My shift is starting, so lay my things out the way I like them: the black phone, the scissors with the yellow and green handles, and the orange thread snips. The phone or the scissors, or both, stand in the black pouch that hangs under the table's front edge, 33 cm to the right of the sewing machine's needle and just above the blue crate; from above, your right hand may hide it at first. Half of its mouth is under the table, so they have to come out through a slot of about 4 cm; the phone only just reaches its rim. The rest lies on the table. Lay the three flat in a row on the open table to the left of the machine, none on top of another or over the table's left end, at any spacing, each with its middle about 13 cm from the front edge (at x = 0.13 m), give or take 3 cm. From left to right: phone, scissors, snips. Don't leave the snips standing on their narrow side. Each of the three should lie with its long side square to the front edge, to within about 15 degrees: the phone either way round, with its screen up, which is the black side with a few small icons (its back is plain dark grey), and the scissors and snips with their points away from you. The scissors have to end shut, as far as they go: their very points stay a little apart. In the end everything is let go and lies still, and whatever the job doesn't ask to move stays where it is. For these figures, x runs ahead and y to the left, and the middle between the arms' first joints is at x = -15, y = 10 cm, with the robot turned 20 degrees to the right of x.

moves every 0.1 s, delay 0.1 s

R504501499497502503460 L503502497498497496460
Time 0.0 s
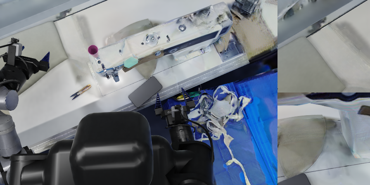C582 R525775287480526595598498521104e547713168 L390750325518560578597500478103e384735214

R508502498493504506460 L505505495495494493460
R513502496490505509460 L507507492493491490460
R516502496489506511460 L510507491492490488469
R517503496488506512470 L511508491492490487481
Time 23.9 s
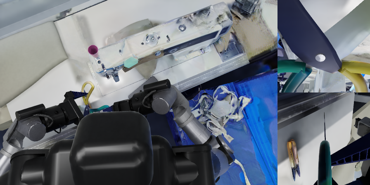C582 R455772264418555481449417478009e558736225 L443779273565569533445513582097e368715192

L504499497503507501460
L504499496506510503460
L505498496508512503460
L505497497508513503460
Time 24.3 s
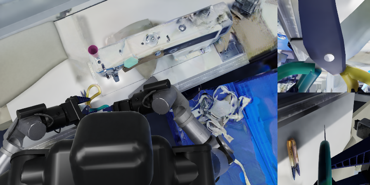C582 R455772265418555482449417478009e558736225 L446778271567568528457505590039e367714194

R501501498 L503498499508512504461
R500501497 L501498501506508503469
R500501498 L502498499505507502470
L504497498505508502470
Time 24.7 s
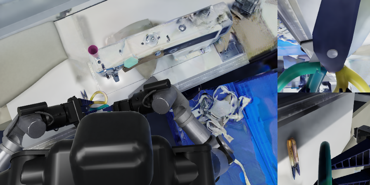C582 R455772265418555481449417478009e558736225 L447778270568569525470495595030e365714197

L505497498505508501490
L506497498505509501490
L507496497505508501490
L506496497503505500490
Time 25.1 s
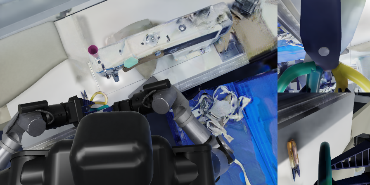C582 R455772264419555481449417478009e558736225 L447778270568570523481487597029e364713199

L506496497
L506496498
L506496498
L506497497
L506497497
R500500502 L505496498
R500500502 L505496498
R500500502 L505496498
R500500502 L506496498
R500500502 L506496498
R500500503 L505496498
R499500503500501500540 L505496498
R499499503500501500540 L505496498
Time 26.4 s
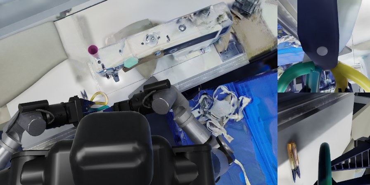C582 R455772264418554480449416478017e558736225 L448777269569569522483486598029e364713200

R500500503500501500540 L503498499
R501500502501500500540
R501500502501500500540
R501500501500500500530
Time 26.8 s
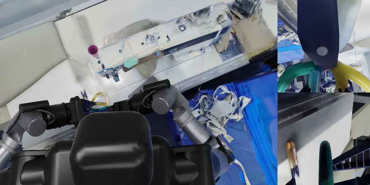C582 R455772264418554481450416478087e558736225 L449777269569569522483487598029e364713200

R501500501500500500514
hold
hold
hold
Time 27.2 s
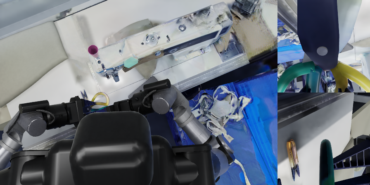C582 R455772264418554481450416478096e559736225 L449777269569569522483486598029e364713200

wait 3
R511494503
R522487505501499499500
R525491509507495498500 L487500499500502501490
R522496509512491497500 L474500498501505502490
R519501510514490496500 L470507498502510507490
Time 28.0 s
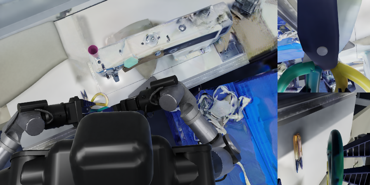C582 R464769267421558480450420467096e564733228 L445776268570569520487485598029e362711201

R517503509515489497500 L476511496502515509490
R516504509514488497500 L482510496502517509490
R517505509514488496500 L483511495502517509490
R516504509514488496500 L484510495503518509490
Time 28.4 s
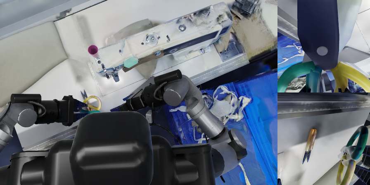C582 R471770271427566480454432443096e568730233 L437780266564577506512482598029e359708208

R516505509513488496500 L483510496502518509490
R516505509513487496500 L483511496502517509490
R516505509512487496500 L482511496503517509490
R516505508512487497500 L482511495503518509490
